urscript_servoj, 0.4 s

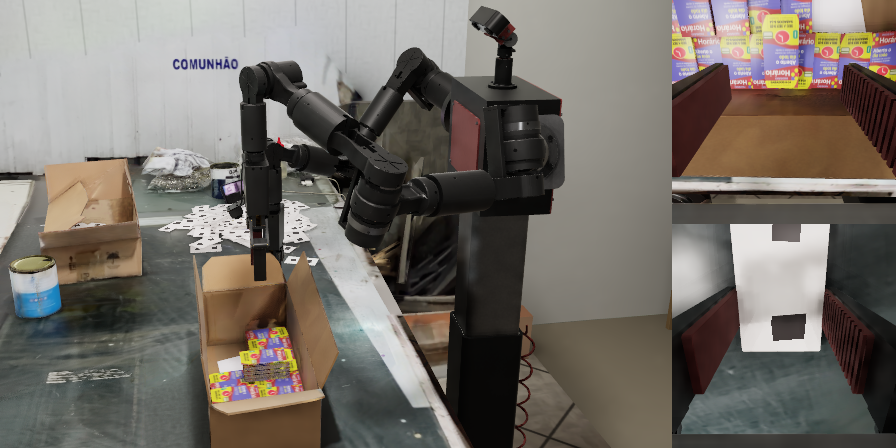R joints -42 102 94 -68 3 108 42, 477 -56 18, 0 0 -100, -19 -98 0, 49. L joints 4 38 -36 -80 -92 109 -58, 515 390 267, 0 0 -100, 8 -100 0, 66. Camera 506 1777 862, -10 -93 -34, -99 10 0
servoj([-0.7256, 1.7852, 1.6393, -1.1820, 0.0608, 1.8844, 0.7304]) # right
rq_move(110) # right
servoj([0.0626, 0.6717, -0.6295, -1.4001, -1.6086, 1.9026, -1.0165]) # left
rq_move(57) # left

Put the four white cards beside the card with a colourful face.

servoj([-0.7062, 1.7567, 1.5953, -1.1942, 0.1160, 1.9051, 0.7713]) # right
rq_move(140) # right
rq_move(51) # left
